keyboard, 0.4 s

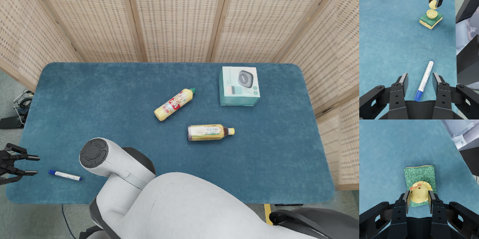R -177 761 85, 2 100 0, -58 1 -82, 29. L -507 707 93, 64 76 3, 18 -11 -98, 40. Camera 853, 1 93 36, 100 -1 0

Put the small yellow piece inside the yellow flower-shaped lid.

R> f10 s1 x29 L> x1
